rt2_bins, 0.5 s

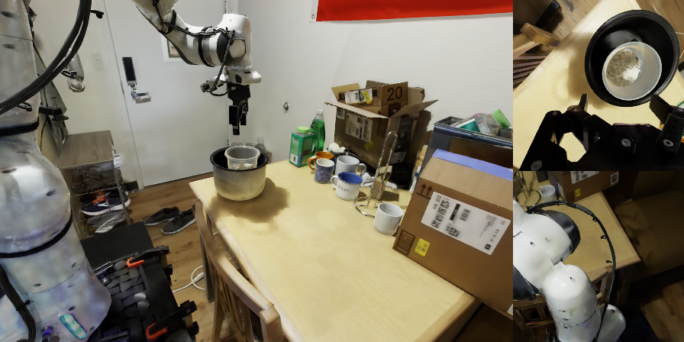R 559 248 285, 5 2 -100, 72 69 6, 90. Camera 123 -473 573, 51 72 -47, 82 -57 3

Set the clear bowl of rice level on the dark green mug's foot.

0 128 128 128 128 128 128 1
